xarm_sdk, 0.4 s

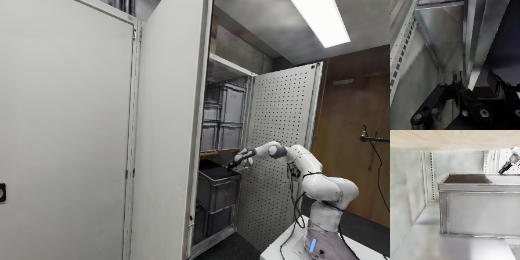R 853 -276 335, 65 -6 -76, 9 100 0, 50. Camera -156 972 854, 81 -58 -8, -57 -82 9
arm.set_servo_cartesian([853.3, -276.3, 335.0, 179.7, 40.5, 174.4])
arm.set_gripper_position(487)

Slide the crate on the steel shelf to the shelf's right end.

arm.set_servo_cartesian([860.6, -278.3, 322.1, 180.1, 42.0, 175.7])
arm.set_gripper_position(481)
